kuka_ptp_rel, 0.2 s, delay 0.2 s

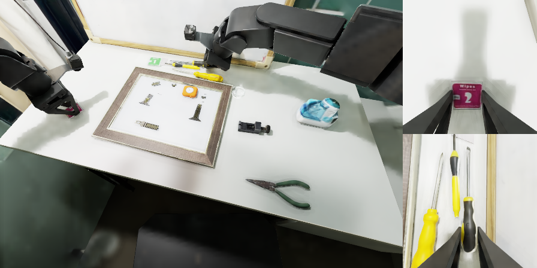R joints -70 19 83 -72 -48 22 48, 680 1 22, 40 38 -83, 91 -21 35, 21. L joints 67 -69 -84 94 75 -18 -65, 516 371 13, 11 -11 -99, -71 -71 0, 36. Torso joints 140. Base. Camera 216 25 393, 49 0 -87, -1 -100 0

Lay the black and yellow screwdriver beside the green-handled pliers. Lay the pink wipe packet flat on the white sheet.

R: PTP_REL {A1 0.24, A2 -0.09, A3 0.11, A4 0.08, A5 -0.57, A6 -0.09, A7 0.85}
R: GRIP(0.0)
L: PTP_REL {A1 0.52, A2 -0.28, A3 0.49, A4 0.35, A5 0.55, A6 -0.14, A7 -1.02}
L: GRIP(27.4)
SET_base({forward 0.0, left 0.0, turn_left -0.06})
